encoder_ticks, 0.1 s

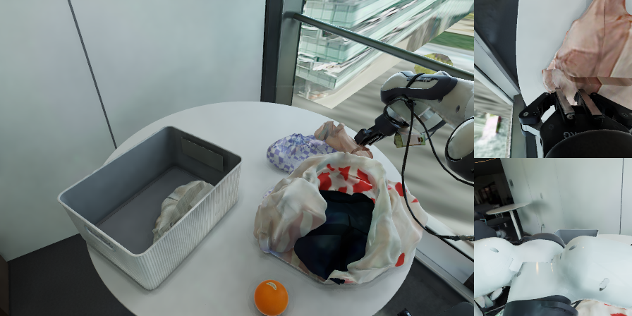R joints -42 73 18 -50 17 128 -52, 746 -355 33, 39 33 -86, -14 94 31, 31. Camera 77 340 706, 72 -27 -64, -35 -94 0
1574,2873,2254,1475,2245,3507,1457,31

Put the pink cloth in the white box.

1577,2840,2246,1424,2240,3523,1467,0
